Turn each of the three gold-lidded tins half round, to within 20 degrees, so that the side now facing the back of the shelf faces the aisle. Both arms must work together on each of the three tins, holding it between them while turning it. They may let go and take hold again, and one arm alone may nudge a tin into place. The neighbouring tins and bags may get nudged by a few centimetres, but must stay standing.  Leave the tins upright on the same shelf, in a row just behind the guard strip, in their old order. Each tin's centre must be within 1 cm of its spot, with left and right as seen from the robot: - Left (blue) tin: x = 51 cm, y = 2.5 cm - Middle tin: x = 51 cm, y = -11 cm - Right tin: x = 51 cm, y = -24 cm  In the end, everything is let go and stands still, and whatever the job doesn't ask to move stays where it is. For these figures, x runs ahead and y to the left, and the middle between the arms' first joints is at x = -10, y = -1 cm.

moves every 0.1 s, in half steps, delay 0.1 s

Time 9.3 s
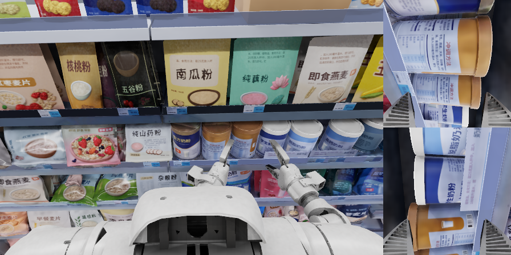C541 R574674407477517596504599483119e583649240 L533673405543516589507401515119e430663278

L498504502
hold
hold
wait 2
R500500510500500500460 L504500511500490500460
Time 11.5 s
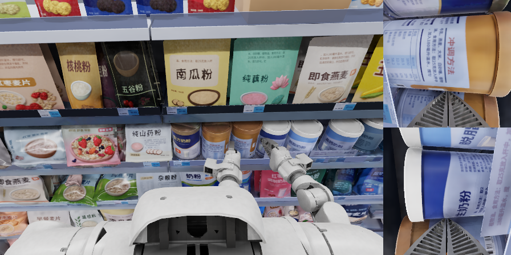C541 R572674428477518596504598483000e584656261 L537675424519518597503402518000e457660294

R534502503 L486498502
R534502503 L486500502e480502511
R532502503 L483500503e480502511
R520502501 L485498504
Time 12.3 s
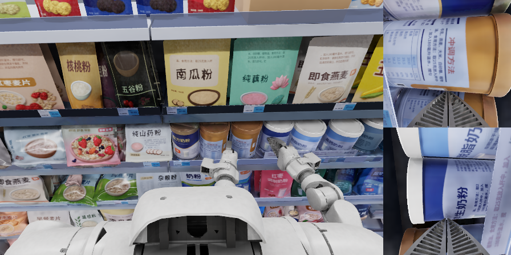C541 R579674429477517596504598483000e588655262 L535675424519518596503402518000e453661295

R477504503500496500500 L501498506
R480504501 L501498506
R484502501500496498500 L501498506e498496516
R488504502 L499498504e496496515
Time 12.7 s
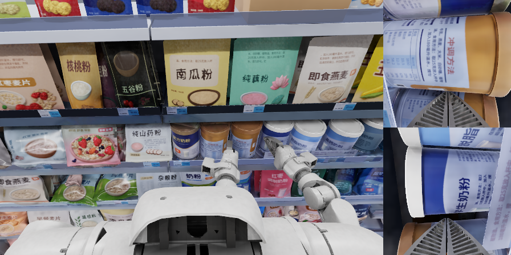C541 R575674430475517595504599483000e587655263 L536675425519518596503402518000e454660296

R488506500 L499496506
R486504500500496498500
R486502500 L502498502
R488504500
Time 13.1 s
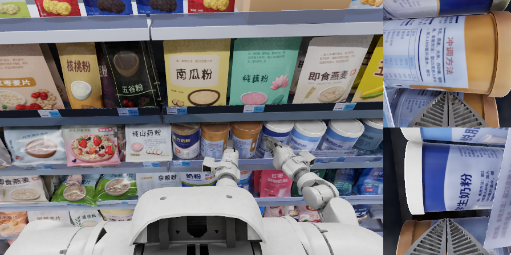C541 R574674430473517595505599484000e588655264 L536674426519518597503402518000e454660298

R492504499
R496504499
R496504499
R496504499
R496504497
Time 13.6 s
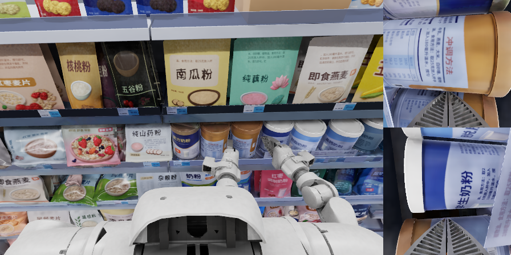C541 R573674430473517595505599484000e588655264 L536674426519518597503402518000e454660298

hold
hold
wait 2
R498502528 L500500500
R499502557 L500500502
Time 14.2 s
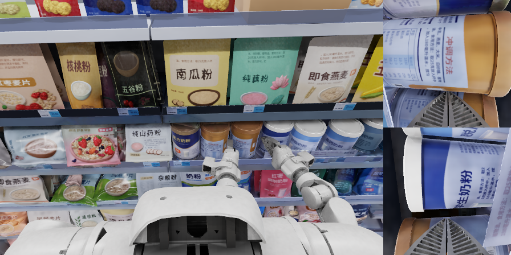C541 R572675431473517595505598483000e587656266 L536674426519518597503402518000e454660298

R499492573
R492488576 L502500502
R485488546 L508500501
R483488518 L516500502
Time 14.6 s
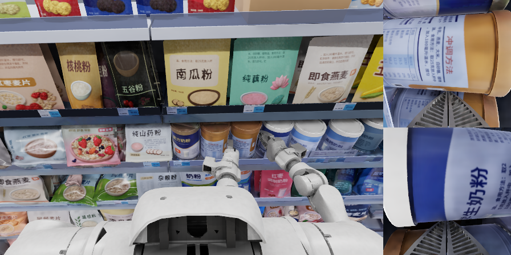C541 R570675443472518594505598483000e586657276 L537674426519518597503402518000e455660299

R494494501 L520500501
R499496496 L525500498e509492518
R504496485 L524498500e505492521
R504496476500500502500 L519498507
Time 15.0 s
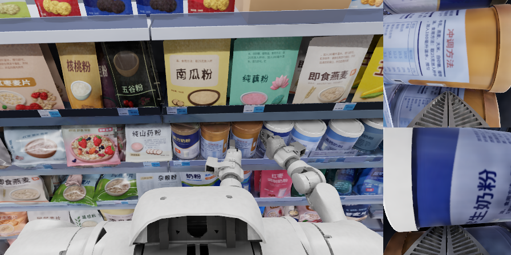C541 R571675444474518595506598483000e585658276 L539674426517518597503402518000e457658301

R501496458500502502500 L509498518
R499498443499504504500 L506498525
R486502435 L505498531
R476502433500502502500 L509498534
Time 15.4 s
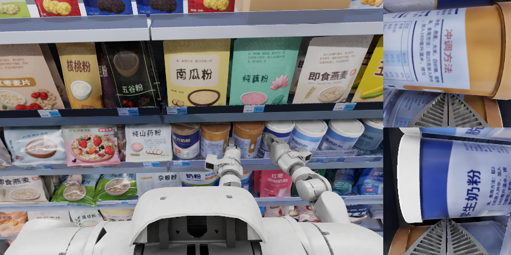C541 R574674435477518596505598483000e585657268 L538675431517518597503402518000e457657304

R467502436 L508498538
R463502442 L508498540e492486537
R485502463 L496498528e481492529
R509502483 L481498515
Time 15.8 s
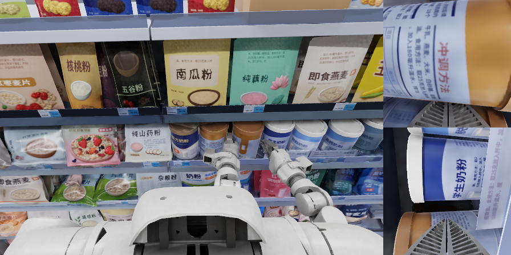C541 R571674424479517596504598483000e583656257 L537675438518518597503402518000e457655309

R515500496 L473498504
R508500499 L464498500
L483500495
R504496501 L505500493
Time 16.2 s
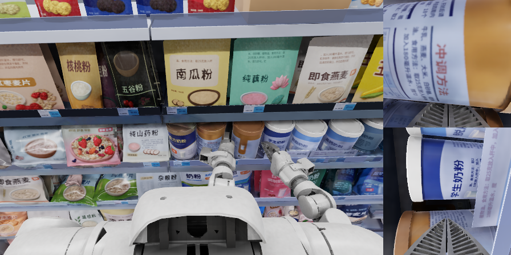C541 R572675423478518596505598483000e584655256 L534674438519518596503402518000e452656309

R511496530 L510500477
R519496558 L508500465
R509494572 L503504458
R498492575 L499504457
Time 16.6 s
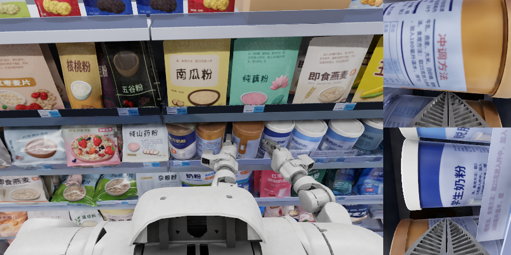C541 R574675430478518596504598483000e585656262 L536674433519518597503402517000e453657307

R492490576 L503506458
R490490575 L508506461
R487488546 L514504476
R485490518 L516502490
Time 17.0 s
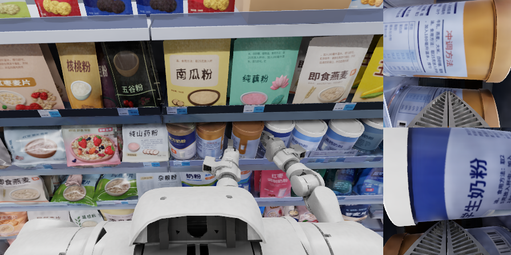C541 R571675443477518596504598483000e584658275 L537674426519518597503402517000e453658303

R489496494 L509502505
R491496482 L502502512
R494498459 L504502529
R499498441 L505502543
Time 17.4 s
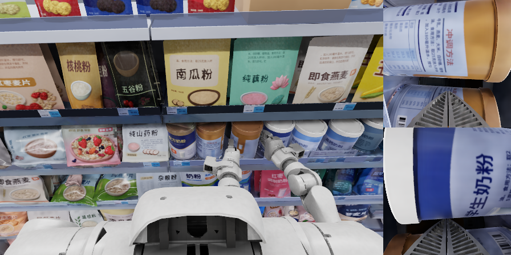C541 R571674442479518596504598483000e583659273 L537674428517518597503402517000e455658304

R494502432 L516500551e506480541
R487504429 L524498552e513476547
R478506434 L525494550
R475506439 L523494548
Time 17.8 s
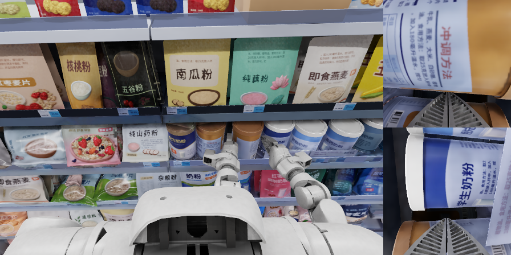C541 R572674429479517596504599484000e584657262 L537675438517518597503402518000e456654311

R494504463 L511494530
R513504484 L500494516
R523502524 L488498484
R524502554 L487502455
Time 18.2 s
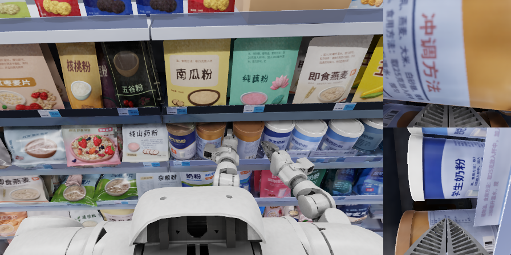C541 R572675424478518596504598483000e584655257 L537674443518518597503402517000e457653314

R509494572 L488506437
R498490577 L486508437
R492488576 L496508437e483516469
R492488576 L506508436e492514470
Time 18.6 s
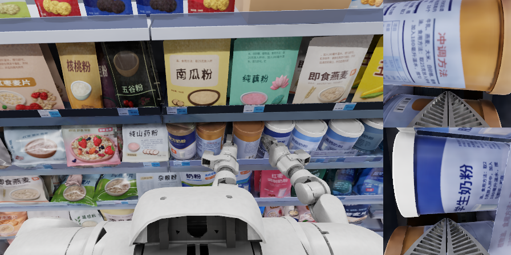C541 R572676437477518596504598482000e585657268 L536674431519517597503402517000e453657308

R487490546 L512504463
R485490518 L516506486
R487496494 L509502505
R487496482 L504502511
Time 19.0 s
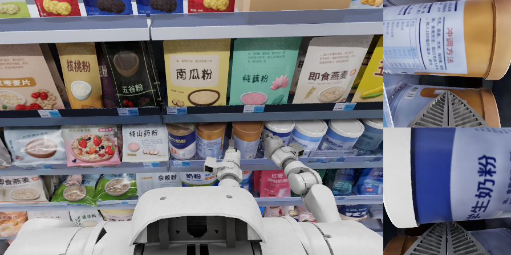C541 R571675444478518596504598483000e583659275 L537674426518518597503402517000e454657305

R490498458 L504502529
R495498443 L508502542
R492500432 L519500549
R487502429 L526498551
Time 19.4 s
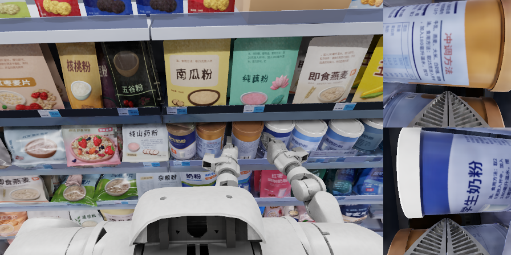C541 R572674436479517596505598483000e584658268 L536674433517518597503402518000e454656309

R480504432 L527498549
R475506439 L525496546
R497506453 L529496525
R522504463 L532496505
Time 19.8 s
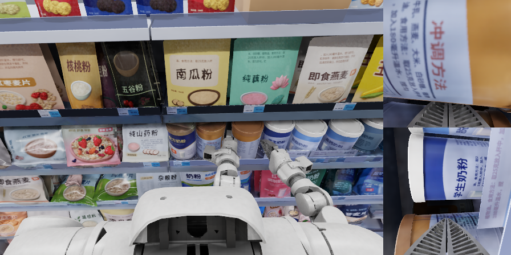C541 R571674424478517596504599484000e584655256 L537675442517518597503402518000e458652315

R519504467 L529498494e510490514
R501504466 L526500492e508490513
R499502469 L499498494
R504500472 L475498492
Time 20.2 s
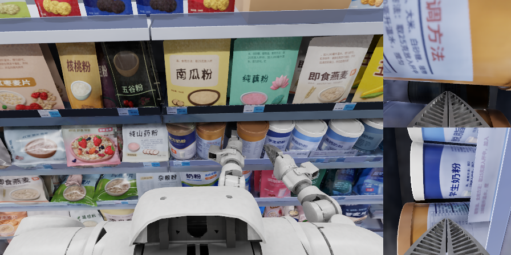C541 R573674417478517596504598483000e585653250 L542674442519518597503402518000e459651316

R482500475 L473502463
R457500475 L480504436
R455502479 L484508433
R454502487 L480510434
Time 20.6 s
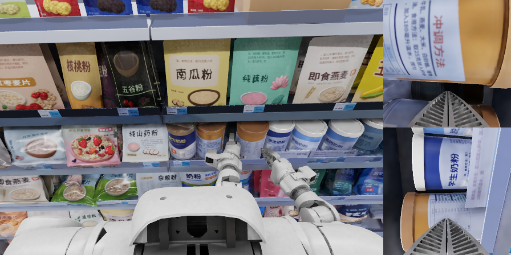C541 R567674412477517596504599483000e582652245 L539673433519517597503402517000e454654312

R446502496 L481508430
R450498498 L482508432
R451494502 L471508437
R449496502 L465508442
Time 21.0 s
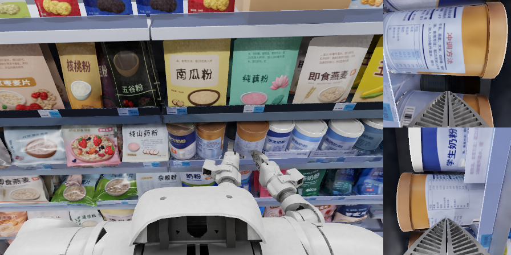C541 R556675411477518596504598483000e577653243 L535673420519517597503402517000e450658305

R455494503 L463508450
R477494505 L478508470
R483494503 L474506488
R479498503 L469502493500498500500e479508477
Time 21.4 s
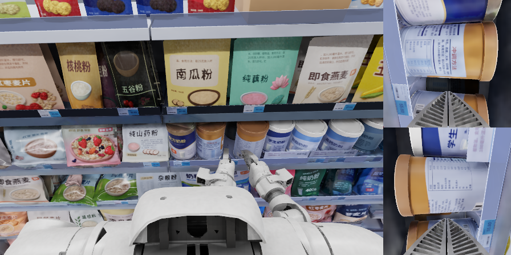C541 R547675410477518596504598483000e573654243 L530674412519518597503402518000e444661299

R479496503 L466502495e482508473
R483496503 L479506491
R487496504 L483504493500498500500
R491498503 L486502496
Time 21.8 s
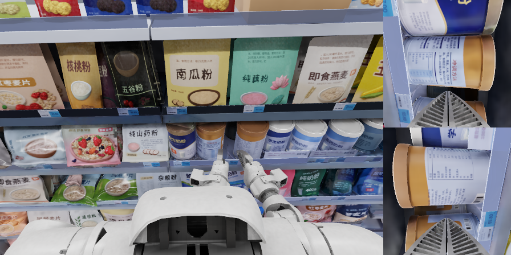C541 R543675410477518596504598483000e571655243 L524674411517518597503402517000e440662296

R493498503 L486502496
R493498503 L486500498
R495496503 L486500498
R496496501 L486500498
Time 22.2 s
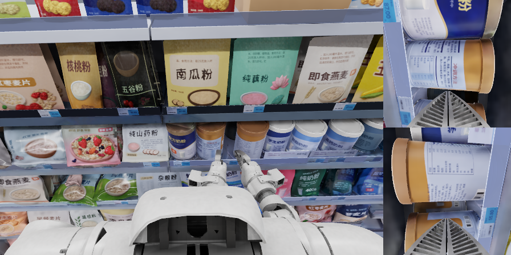C541 R540675411477518596504598483000e569655243 L522674411517517597502402517000e438662295

R496498501 L488502498500498500500
R498498502 L492502499e502502488
L496502501
R502498502 L502504498
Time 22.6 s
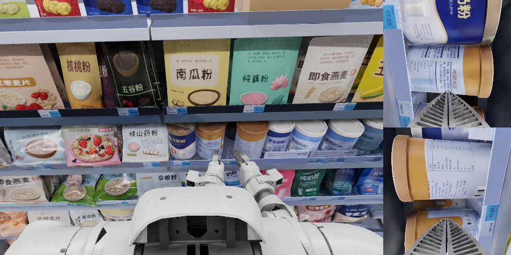C541 R539675410477517596504598483000e569655243 L520674411515517597502401517000e437662294

R502498502
R504498503
hold
hold
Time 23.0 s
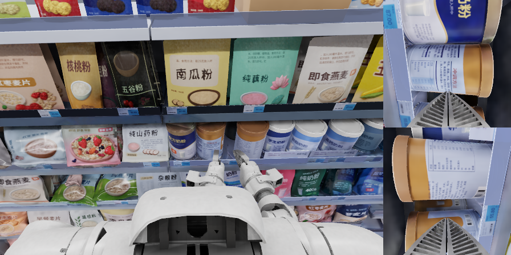C541 R539675411477517596504598483000e569655243 L520674410516517597502401517000e437662293

hold
R502500529500494500500 L470502499
R504500555500488500500 L439500501
R503496547500490500500 L451500500
R491494547 L451500500
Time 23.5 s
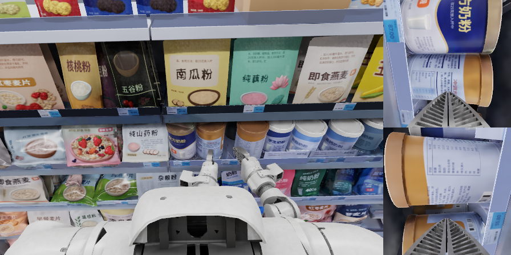C541 R540675417474518595505598483000e571658250 L513674411516517597502402517000e431662292

R481498558 L439500503
R481496556 L441500501
R484494560 L453500517
R483498568 L456500536
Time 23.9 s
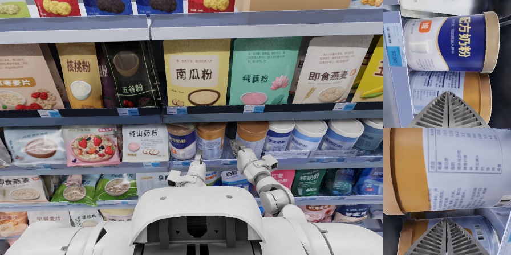C541 R537675427472518594505598483000e570661261 L502675412516518597502402518000e421660291

R487494559 L466494535
R487492559 L489492547
R482498564 L506494564
R488496549 L508492550
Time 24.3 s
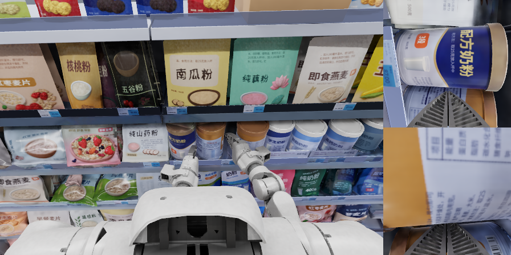C541 R533675439472518594505598483000e567663272 L497675420516518597502402518000e417658294

R485494518 L515490523
R474498500 L519492507
R489500492 L526494502
R502500490500500500500 L528496502
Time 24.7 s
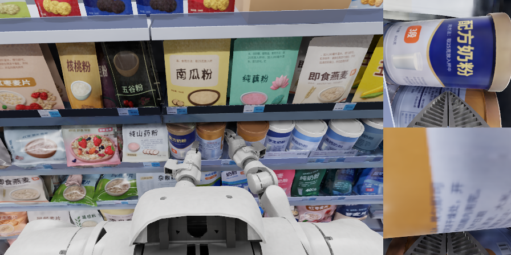C541 R531674443474518595505598483000e565664276 L500675425516518597502402517000e421658298

R509500479500504500500 L534496503
R513500472500506502500 L531496507
R505502454500510502500 L518496515
R497502441500516502500 L506496523
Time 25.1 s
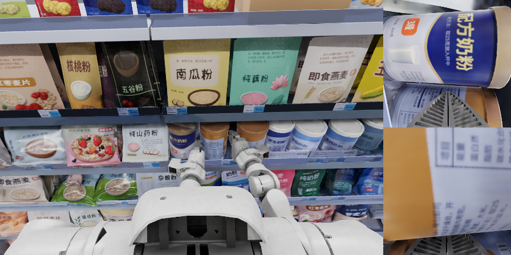C541 R536674440479518596505598483000e564663271 L503675427514518597502402517000e424659300

R486504433499516504500 L507496531
R482506432499512504500 L515496535
R479506438 L520496538
R476506444 L520496540
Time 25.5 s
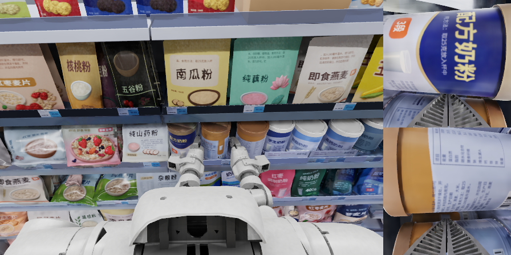C541 R537674428491517598503599483000e558662259 L501675433514518597502402517000e425658304

R491506466 L508496526
R508506485 L496494514
R518506525 L490494488
R516504555 L491494468
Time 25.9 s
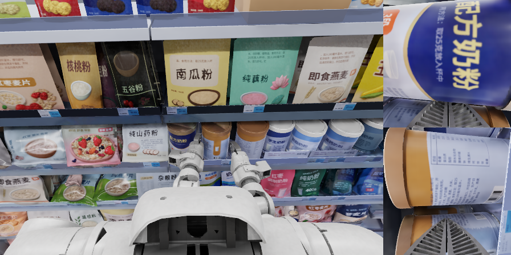C541 R537674423490517598502598483000e558661255 L502675437516518597502402517000e425657306

R509500544 L492500474
R499496546 L494502471
R494502562 L496500459
R491498573 L503502452e502512464
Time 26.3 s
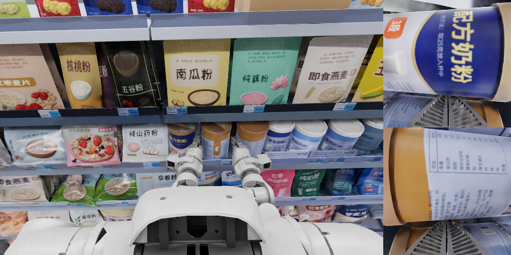C541 R540675433490518598503598483000e558663264 L501674432516517597502401517000e423657303

R487496573 L507502453
R477496543 L517502470
R470498513 L520502489
R479502489 L509498507
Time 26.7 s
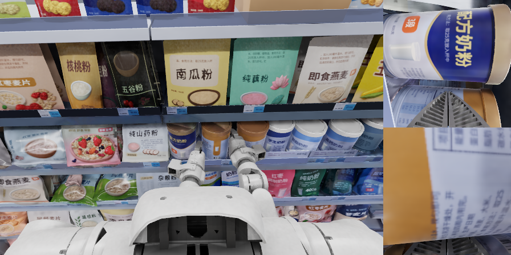C541 R537674444490517598502598483000e556664274 L503674424516517597502402517000e424659298

R483502477 L506498515
R483502455 L505498531
R486504437 L507498546
R485506427 L518498551
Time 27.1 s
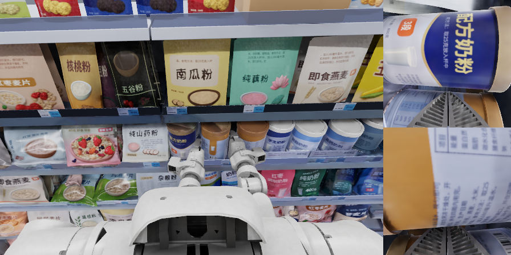C541 R537674439491517598502599483000e555664269 L501675429514517597502402517000e425659300

R485506425 L526496553
R483508430 L526496551
R477508438 L523494548
R490508462 L509494532
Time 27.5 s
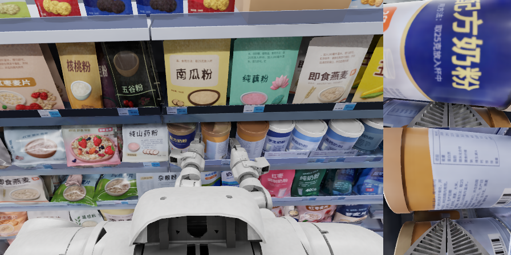C541 R537673426491517598502599483000e557662257 L503675440514518597502402518000e428657307

R506508485 L497494518
R516506525 L489494482
R516504555 L487494453
R507500544 L492500462
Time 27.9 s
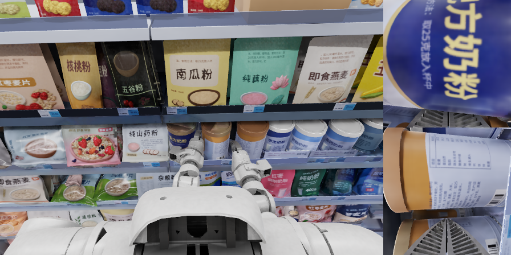C541 R538674426490518598502598483000e558661256 L502674441516517597502401517000e426656307

R499498546 L492504460
R495502560 L490500446
R491498571 L498504435
R487498573 L508504434
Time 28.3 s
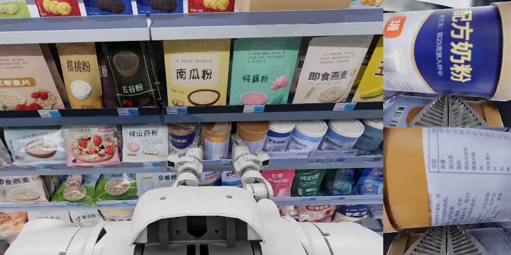C541 R539675437490518598503598483000e557664267 L501674431516517597502401517000e424658301

R479498543 L514502460
R472496514 L516502486
R478500488 L509498507
R479502477 L508498513
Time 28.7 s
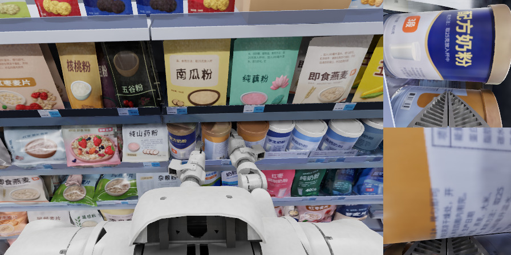C541 R537674444491517598502598483000e555664274 L503674425515517597502402517000e425659298

R481502454 L505498531
R484502437 L507498546
R485504427 L518498553
R487506425 L528496553
